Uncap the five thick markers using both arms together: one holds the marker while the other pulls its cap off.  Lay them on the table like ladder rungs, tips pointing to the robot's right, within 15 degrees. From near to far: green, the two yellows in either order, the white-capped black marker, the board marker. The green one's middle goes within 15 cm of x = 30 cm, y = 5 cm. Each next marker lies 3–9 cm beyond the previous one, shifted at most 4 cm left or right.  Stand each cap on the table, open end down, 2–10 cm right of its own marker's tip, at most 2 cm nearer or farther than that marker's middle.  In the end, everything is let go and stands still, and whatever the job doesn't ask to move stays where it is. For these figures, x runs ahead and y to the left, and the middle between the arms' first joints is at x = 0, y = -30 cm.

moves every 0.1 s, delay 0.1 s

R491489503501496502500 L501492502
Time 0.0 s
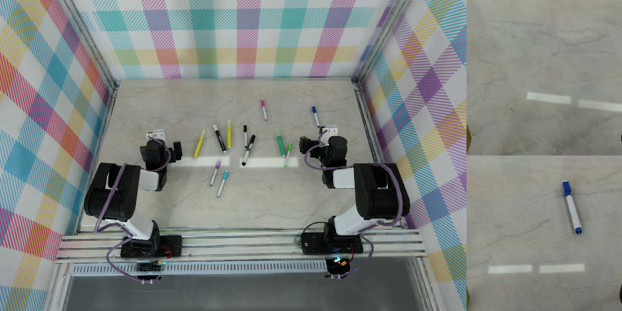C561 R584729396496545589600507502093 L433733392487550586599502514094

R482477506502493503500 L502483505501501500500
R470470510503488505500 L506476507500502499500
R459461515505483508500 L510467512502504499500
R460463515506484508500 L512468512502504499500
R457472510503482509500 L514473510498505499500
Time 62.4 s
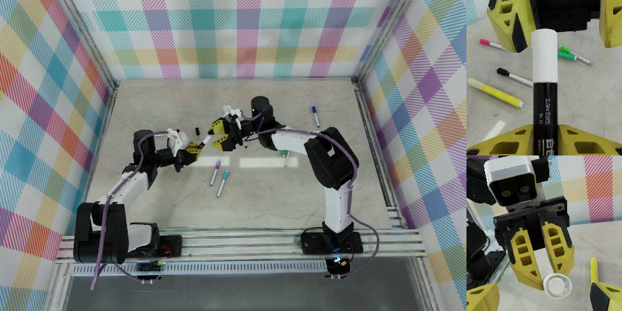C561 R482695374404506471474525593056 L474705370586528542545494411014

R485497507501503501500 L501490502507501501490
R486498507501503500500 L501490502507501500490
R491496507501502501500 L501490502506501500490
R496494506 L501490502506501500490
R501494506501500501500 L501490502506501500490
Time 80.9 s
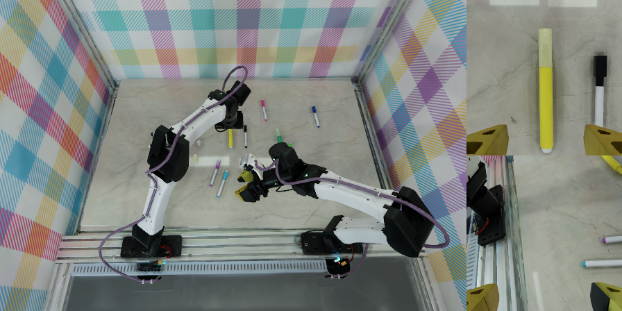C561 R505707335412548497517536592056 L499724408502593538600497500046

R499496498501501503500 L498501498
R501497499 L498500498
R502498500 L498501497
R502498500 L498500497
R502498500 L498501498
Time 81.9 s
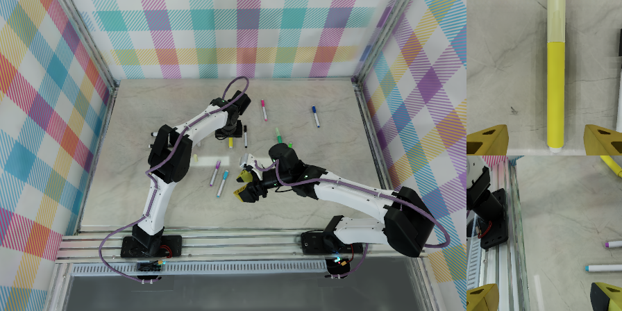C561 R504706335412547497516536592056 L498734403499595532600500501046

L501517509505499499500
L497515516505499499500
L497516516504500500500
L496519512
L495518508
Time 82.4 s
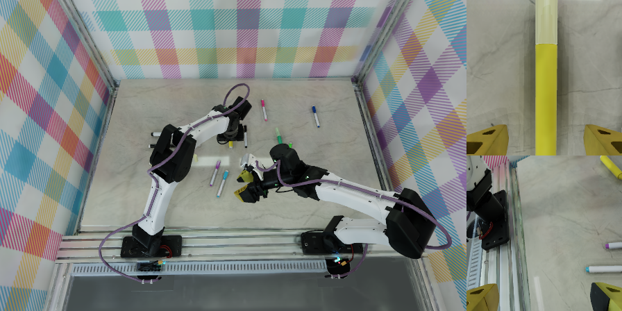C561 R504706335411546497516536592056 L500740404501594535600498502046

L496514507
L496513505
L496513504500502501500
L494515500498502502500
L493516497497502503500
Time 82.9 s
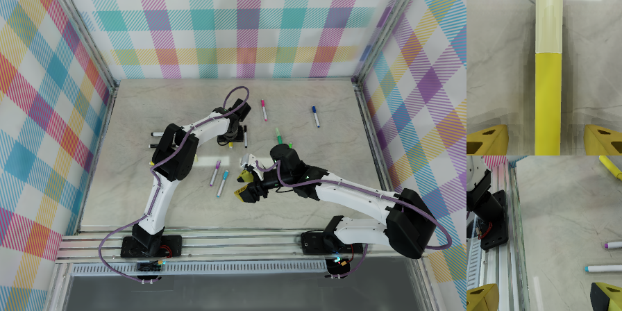C561 R505706335411546498516535592056 L499745406501594535600498503046

L493517493496502503500
L492520491494502504500
L491524488493502504500
L489527486492502505500
L489527486492502505460
L489527486492502505460
L491526486492502504474
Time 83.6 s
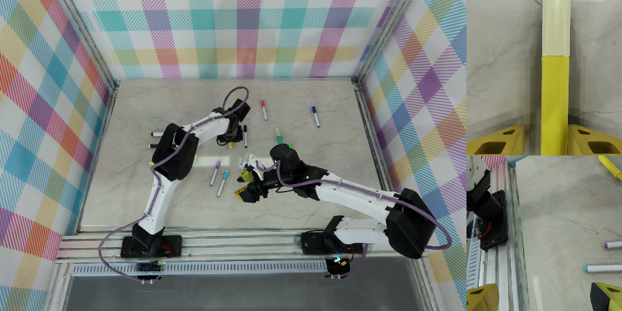C561 R505706335411546498516535592056 L499745406500594535600499503020

L491524484491502504486
L491524485491502504486
L493524484491502504486
L495509489495502503490
R500500499 L498495494498502501490
R499499499 L500482499501502500490
R499499499501499501500 L502468498
R499499498 L504454496502501499490
R499499498 L506440497504501499490
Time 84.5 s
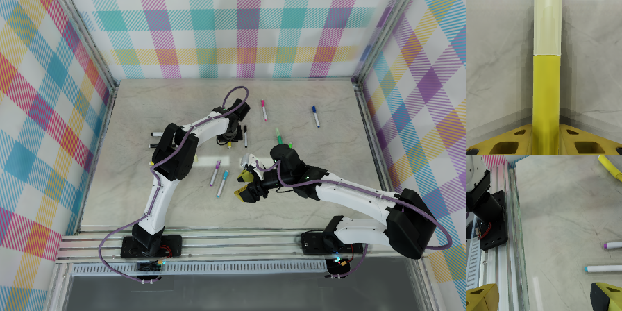C561 R505706335411546498516535592056 L498744406499594534600500503014

R499499497 L497435492502503497490
R499498497 L489431486499506496490
R499499497 L488443487499506497490
R499499499 L483447490501511493490
R498499500500499501500 L476450493504515489490
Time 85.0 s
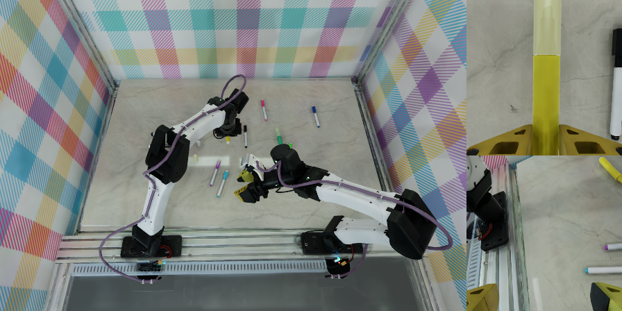C561 R504705335411545498516535592056 L497730403503595532600497500014

R498499500 L479458493504514491490
R497499501 L478458491506517489490
R497500501 L482460488507521488490
R498500501 L486468484506520489490
R497500502 L484464484509521488490
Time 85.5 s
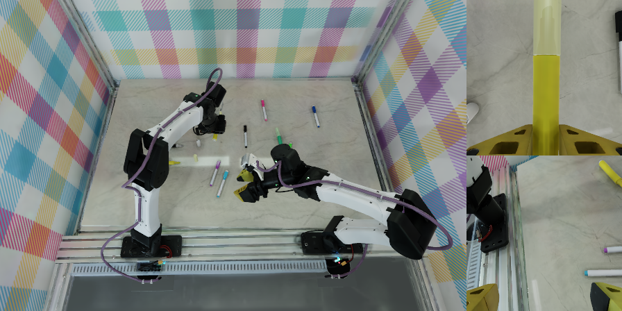C561 R504705335410544499516534593056 L486721399517594528598486486014

R497500502 L483463482513523486490
R496500502 L488467484512520489490
R489494512498498503500 L489466483515521488490
R482489522497497505500 L490466482518523487490
R475481530497494510500 L488469473519525486490
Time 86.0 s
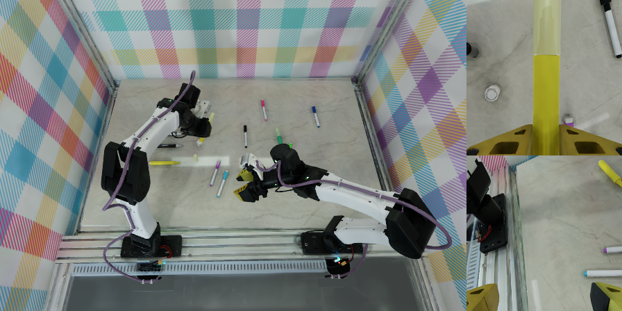C561 R503706337411545499516536592056 L476715390536589528590475465014

R470469533499491515500 L487467473521524486490
R475469523500491514500 L496469483520521489490
R476470523501489515500 L500472482521521490490
R477472526500487516500 L499475479523521490490
R480478525500489513500 L498479480520517491490
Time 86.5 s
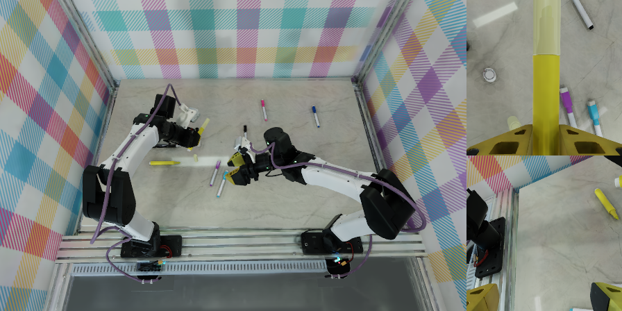C561 R496700348406534494508538592056 L469711382551580531579470446014

R483481528501488514500 L497476480523517491490
R484482530502486515500 L499476479526519491490
R487484526502487513500 L500479481522516493490
R490490529502486513500 L501479480524517493490
R492493530503484514500 L502480478527518493490
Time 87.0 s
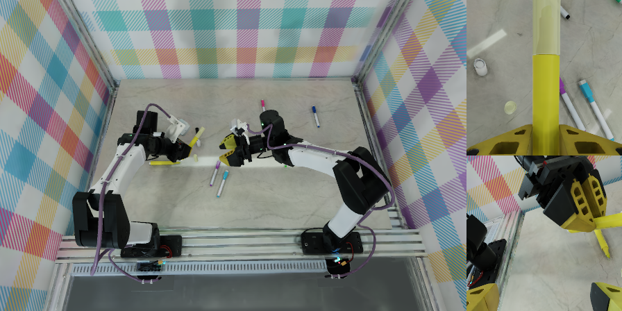C561 R491696362403519485493536593056 L464709372563569535566475430014

R493495525503486511500 L502484480523515494490
R496504527503486511500 L503483480525515494490
R497507527504484511500 L504483481527515494490
R497506523504486510500 L503486483523512495490
R486507509502491506500 L504485485522512496490
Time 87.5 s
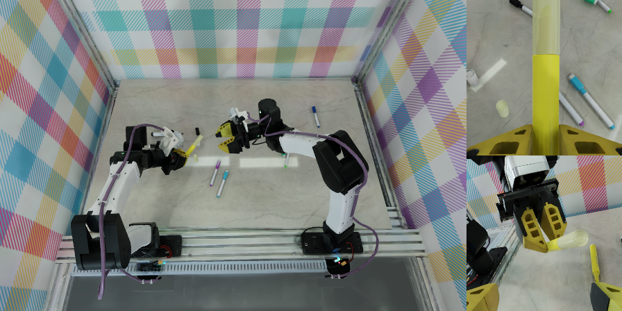C561 R489698374404508475478530593056 L462710364571558539557484420014

R474502492502493503500 L506484487522512497490
R474499491502495502500 L505486489518510497490
R469502490500496501500 L503492493512506500490
R470507495 L502495498508503501490
R469509498 L500499499504502502490
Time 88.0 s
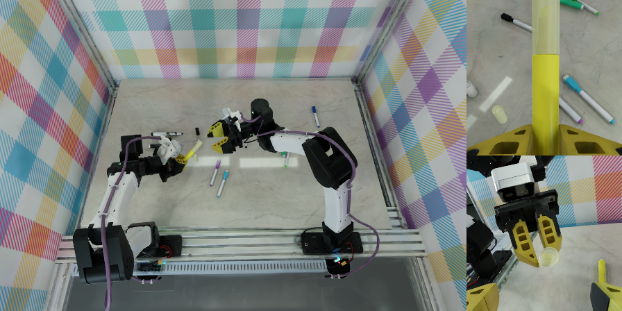C561 R482696371406504467469524592056 L462709361575552541551494414014

R471509499498502499500 L500499499504501502490
R474508500 L500498499504501502490
R478508503498502499500 L500498499504501502490
R481508505498502499500 L500497499504501502490
R483509505498502499500 L500497499504501502490
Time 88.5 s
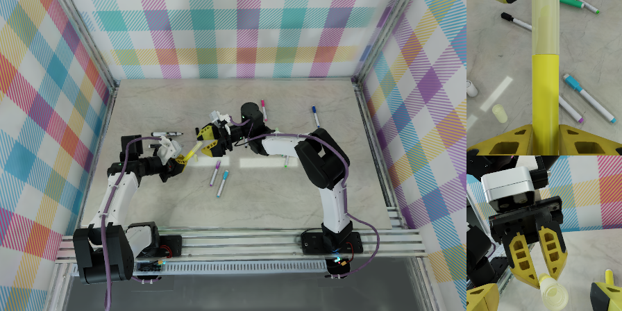C561 R473696368406504467469524592056 L462710361575552541551494414014

R486509505498502498500 L500497499504501501490
R490508503499500499500 L500497499504501501490
R493506502 L500497499504501501490
R495505500499498499500 L501497499504502501490
R496505499 L501497499504502501490
R495505500 L501497499504502501490
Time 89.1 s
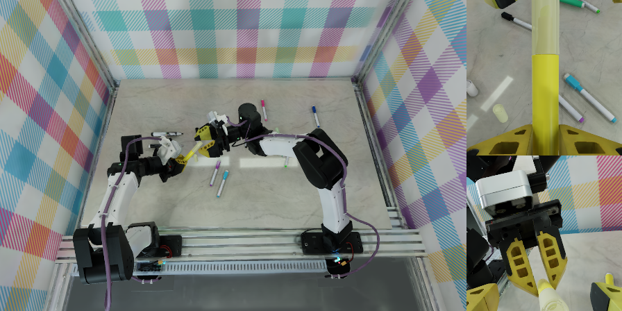C561 R472696368405503468469524592056 L462710361575552541551494414014

R495505500 L501497499504501501490
R495505501 L501497499504501501490
R495505501 L501497499504501501490
R495505501 L500497499504501501490
R495505501 L500496499504501501490
R495505501 L500496499504501501490
R495505501 L501496499504501501490
R496506501 L501497499504501501490
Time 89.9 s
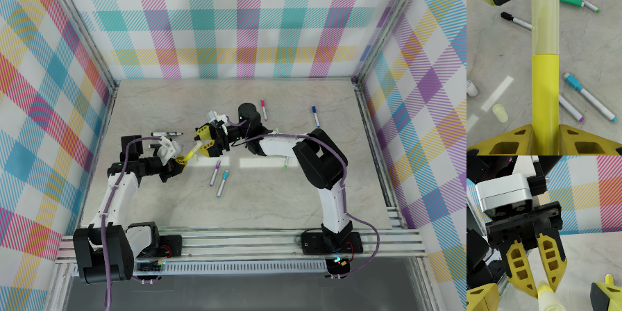C561 R471695368406503467469523592056 L462710361575552541551495414014

R498508500 L501496499504501501490
R499507500 L500496499504501501490
R500504499 L500496499504501501490
R500503499 L500496499504501501490
R500503499 L501496499504501501490
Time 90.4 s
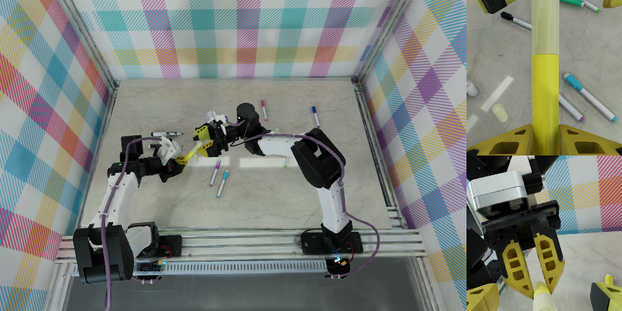C561 R471696368406503467469524592056 L462710361575552541551495414014

R500503499 L501496499504501501490
R500503500 L501496499503501501490
R500503499 L500497500503501501490
R500503500 L500497500503501501490
R501502500 L500497500
R501502500 L501497500
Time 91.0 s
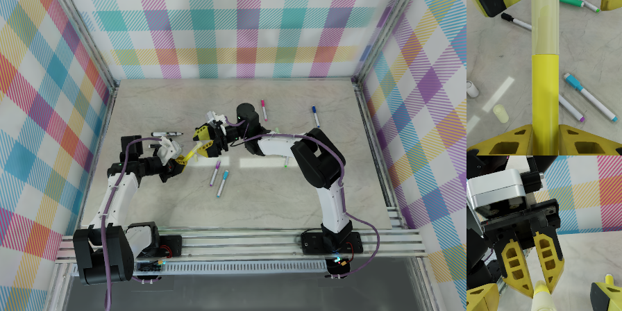C561 R471696368406503467469524592056 L462710361575552541551496414014

R500502499 L501497499
R501502500 L500497500
R501502500 L500497500
R501502500 L500497500
R500502499 L501497500
R501502500 L500497500
R500502500 L500497500
L500497500
L501497500
L501497499
L500497500
R501501500499499500460 L500497500
